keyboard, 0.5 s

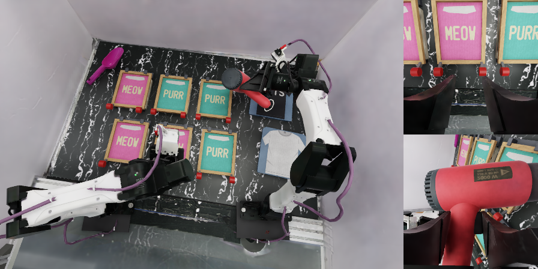R 168 641 381, -85 36 39, 47 86 21, 54. L -100 679 115, 7 79 61, 99 0 -12, 47. Camera 856, 1 95 30, 100 -1 0

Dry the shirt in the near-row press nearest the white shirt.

R> d12 r1 w2 e2 x19
